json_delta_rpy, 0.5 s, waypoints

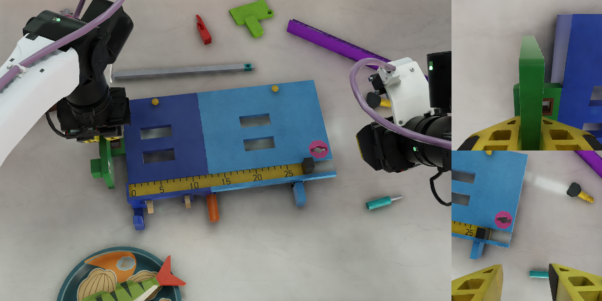R 324 -247 178, 47 18 -87, 34 -94 -1, 34. L 380 149 73, 0 -1 -100, 12 -99 1, 10. Camera 3 2 859, 40 -5 -91, -3 -100 4

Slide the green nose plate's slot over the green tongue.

{"right": {"position": {"x": 0.1, "y": 0.1, "z": 0.0}, "grip": 0.37}, "left": {"position": {"x": 1.4, "y": -19.6, "z": 0.0}, "rotation": {"roll": 0.1, "pitch": 0.0, "yaw": -0.2}, "grip": 0.00}}
